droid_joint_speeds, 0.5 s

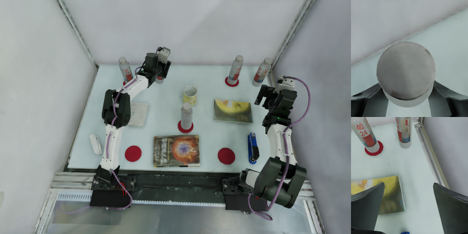R joints -20 69 45 4 -4 -1, 370 -422 208, 91 -24 -34, -25 -97 0, 87. L joints -18 137 112 -1 -1 13, 635 112 121, 86 -27 -43, -38 -90 -20, 57. Camera -175 -24 950, 50 5 -86, 4 -100 -3

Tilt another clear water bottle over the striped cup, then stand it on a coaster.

[0.00, 0.00, 0.00, 0.00, 0.00, 0.00, 0.01, -0.18, -0.10, -0.20, 0.09, -0.08, 0.29, 0.66]
